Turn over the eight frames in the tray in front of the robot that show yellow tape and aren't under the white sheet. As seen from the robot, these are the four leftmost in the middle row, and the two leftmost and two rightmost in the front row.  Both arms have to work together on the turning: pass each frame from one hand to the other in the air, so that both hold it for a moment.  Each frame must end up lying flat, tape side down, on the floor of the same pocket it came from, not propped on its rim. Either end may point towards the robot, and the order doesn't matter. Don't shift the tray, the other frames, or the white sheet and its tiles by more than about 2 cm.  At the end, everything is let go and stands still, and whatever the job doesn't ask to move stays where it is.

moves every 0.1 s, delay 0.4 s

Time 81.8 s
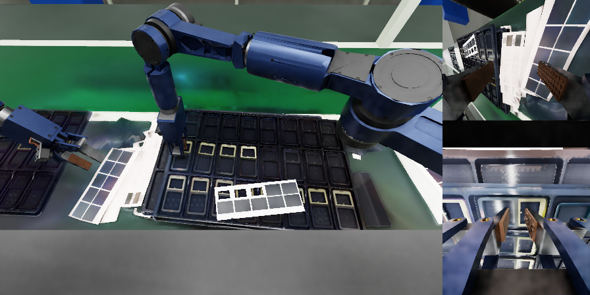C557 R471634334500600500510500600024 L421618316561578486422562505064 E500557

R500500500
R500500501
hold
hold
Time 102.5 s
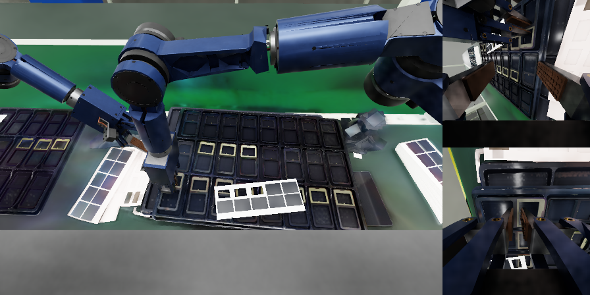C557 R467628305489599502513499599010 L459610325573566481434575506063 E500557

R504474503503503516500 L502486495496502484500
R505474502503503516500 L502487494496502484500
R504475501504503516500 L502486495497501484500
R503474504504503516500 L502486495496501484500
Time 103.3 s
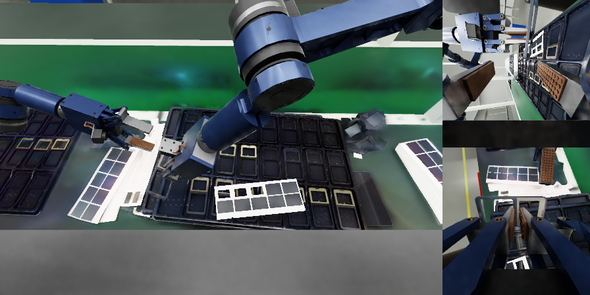C557 R468605306444581516524497597007 L461596320594519472480598499063 E500557

R501475500504503515500 L503487494496502484500
R499476501504503516500 L502487495497502485500
R498477502505502517500 L502488496497502487500
R498482500504501514500 L502491496498501489500
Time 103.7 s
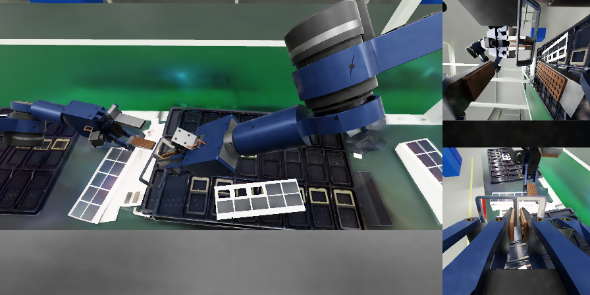C557 R468594306426563525530498595007 L462589318595493468506600495063 E500557

R497485500503502511500 L502493496498501492500
R499494499501501506500 L501496498499501496500
R500500498
hold
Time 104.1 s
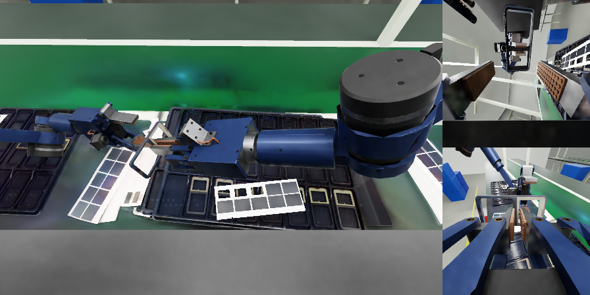C557 R468583307415541532535500594007 L462583316590471466527596490063 E500557

hold
hold
L506499498499500501500
L511497496
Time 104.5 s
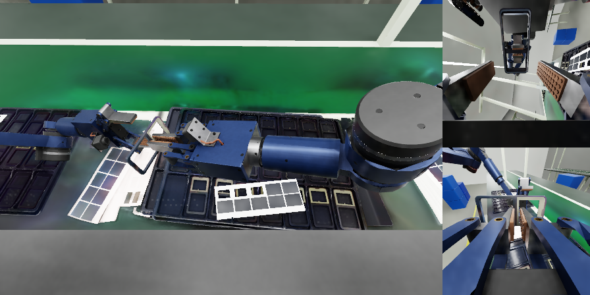C557 R467580307412534534536500593007 L462582315588466466532594488063 E500557

L512495495
L512496496499500500500
L512496496498501501500
L510497496
L506498498
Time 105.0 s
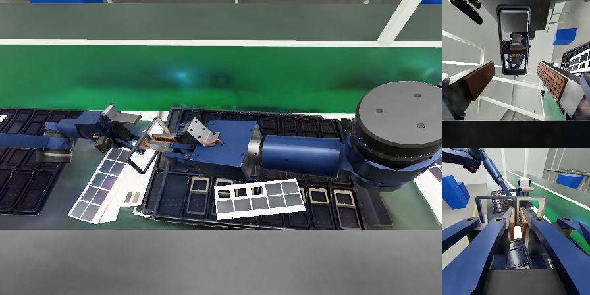C557 R468580307412534534536500593007 L465582314588466467531594487063 E500557

L503498499
L502499499500500500479
L501500500500500500479
L500501500500500500485
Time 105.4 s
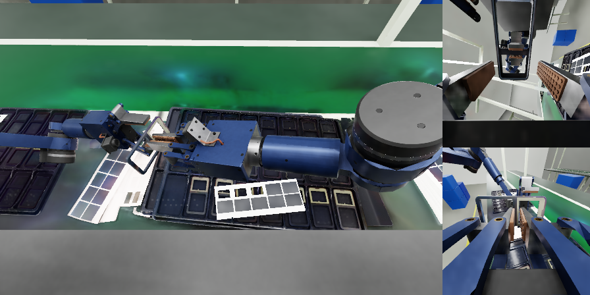C557 R468580307412534534536500593007 L470580312588467467530594485063 E500557

L500501500499500500495
L500500500499500500495
L500500500500500500495
L500501500500500500505
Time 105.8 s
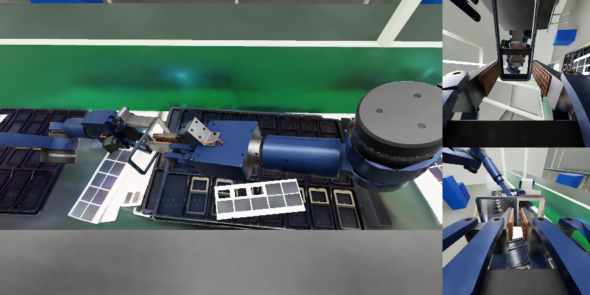C557 R468580307412534534536501593010 L470580312588466467530594485048 E500557

hold
hold
hold
R500501500500500500511
R500501500500500500511
R500500500500500500508
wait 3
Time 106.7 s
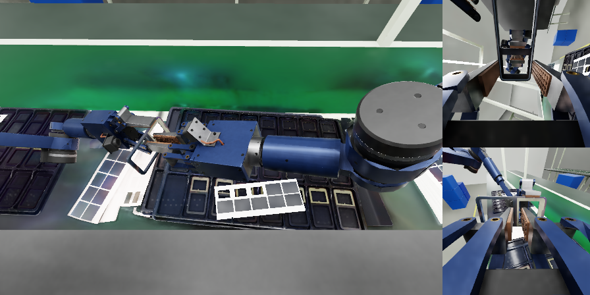C557 R468580307412534534536500593015 L470580312588466467530594485048 E500557

hold
R504499498499500497500 L496502501502499505500
R509498496499499493500 L492504503504498511500
R512499499499498491500 L494508503505497514500
R513501501497498490500 L497513501505497515500
R509500502498500493500 L497509500503499510500
R509504502498500492506 L498509500503499510500
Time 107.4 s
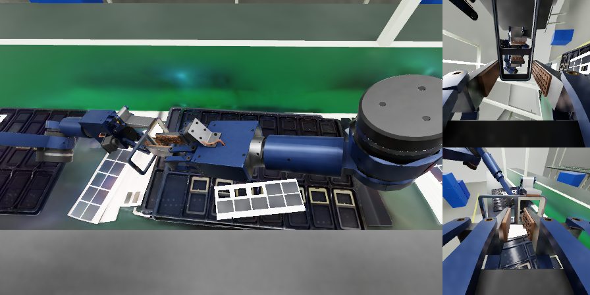C557 R469581306413538532535500594019 L470580312590472467525596487048 E500557

R511507500497497488506 L499513500505497513500
R508504501497499491500 L499509500504498510500
R508506500497499490500 L499509499504498511500
R509509499497497487500 L500513499505498513500
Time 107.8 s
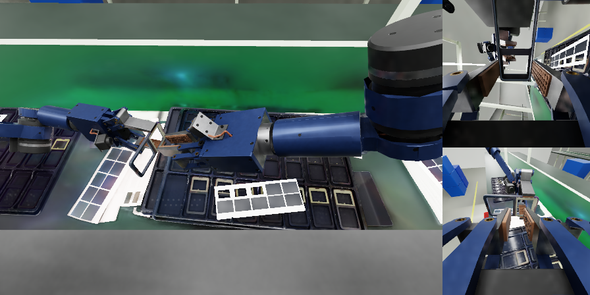C557 R474581306419550529532497595020 L468585313595492469507600493048 E500557

R507506500497499491500 L499509500503499510500
R507507499497499491500 L499509500504498511500
R509510499498497488500 L500513499505497514500
R506508498498498490500 L500509499504498510500
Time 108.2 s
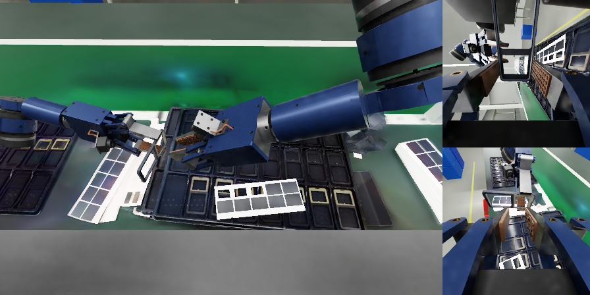C557 R478584306428565524528496596024 L468590312595511472488599500048 E500557

R506508499497499490500 L499509500504499510500
R509510499497498488500 L499513499504498513500
R506508499498498491500 L500509499504498510500
R505508499498498490500 L500509499504499510500
